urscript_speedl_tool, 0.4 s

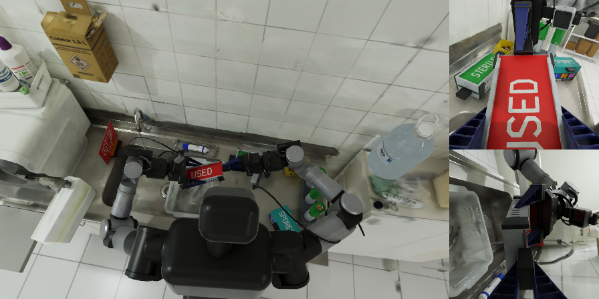R 14 1019 454, -96 24 -11, -26 -95 20, 16. L -76 1045 436, 96 27 2, 9 -23 -97, 80. Camera 1239, 1 88 47, 100 -1 0

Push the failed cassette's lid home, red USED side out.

speedl(in_tool([-0.017, -0.006, -0.016, 0.03, -0.06, 0.01]), a=5) # right
rq_move(254) # right
speedl(in_tool([-0.003, 0.001, -0.006, 0.00, 0.00, 0.00]), a=5) # left
rq_move(107) # left
